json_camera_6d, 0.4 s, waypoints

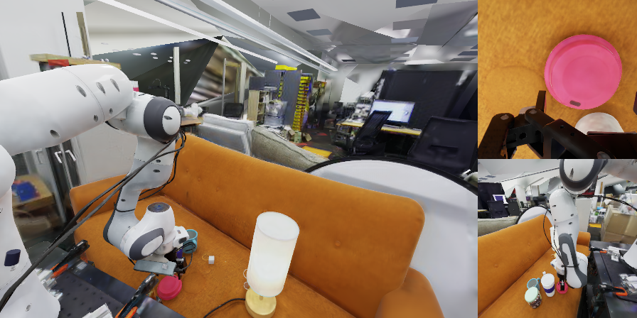R -281 475 787, -4 93 38, -99 -8 11, 87. Camera 799, 7 -94 -34
{"arm": {"position": [-0.281, 0.475, 0.787], "rotation": [-0.130, 0.370, -0.920, -0.991, -0.083, 0.106], "gripper": 0.087}}

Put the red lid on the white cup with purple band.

{"arm": {"position": [-0.282, 0.507, 0.789], "rotation": [-0.130, 0.370, -0.920, -0.991, -0.082, 0.107], "gripper": 0.087}}
